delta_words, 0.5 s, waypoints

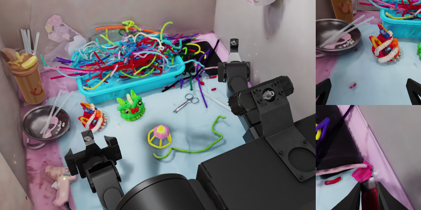R 258 875 867, 14 69 71, 99 -11 -8, 22. L -198 861 554, -39 38 84, 91 -1 42, 100. Camera 929, 0 77 63, 100 0 0

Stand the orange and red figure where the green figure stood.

R right 0 tipaway 0 close 6 L up 18 away 32 tipnear 6 ccw 13 tipright 7 close 20
